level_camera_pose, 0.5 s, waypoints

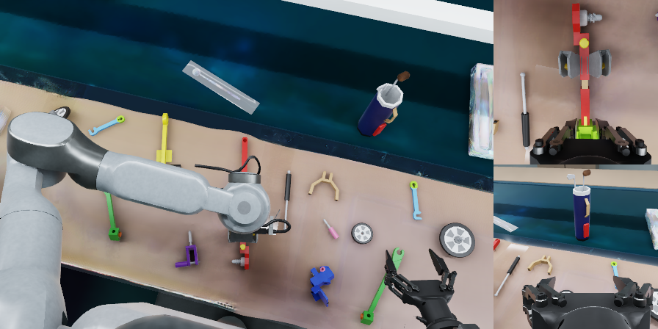R 332 886 83, -4 58 81, 100 2 4, 89. L -9 1007 220, 1 97 22, -100 0 2, 30. Camera 1060, 0 96 29, 100 0 0
R583721271496558581600502504089 L498752305501597522400500502030

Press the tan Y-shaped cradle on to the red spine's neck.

R575716280495570571598516492089 L498759307501597523400500502028
